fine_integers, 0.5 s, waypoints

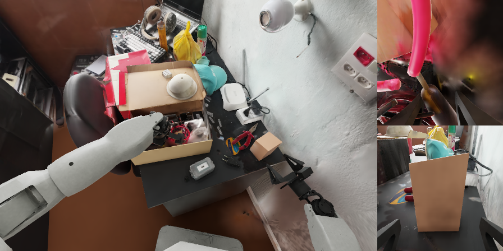R 473 -243 57, 78 63 -4, 63 -78 0, 88. L 504 264 51, 22 16 -96, -97 13 -20, 35. Base. Head 10 59. Camera 150 70 790, 50 9 -86, 17 -98 0
47271,-24258,5694,-18733,-6661,-17919,8792,50384,26402,5075,-19053,21435,-453,3477,0,0,0,1773,10318

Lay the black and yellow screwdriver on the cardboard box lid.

47276,-24278,5685,-18741,-6660,-17913,8892,50656,26095,5034,-19007,21394,-615,2087,-1,-1,0,1774,10314
